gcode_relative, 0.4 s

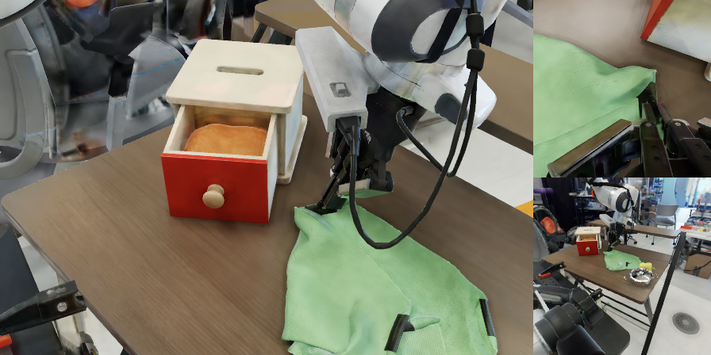R 665 191 27, -28 23 -93, 26 95 16, 8. Camera 308 -349 527, 36 72 -59, 89 -45 0

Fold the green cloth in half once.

G91 G1 X-14.4 Y-19.8 Z55.5 A2.5 B-8.1 C-2.4 S0.0
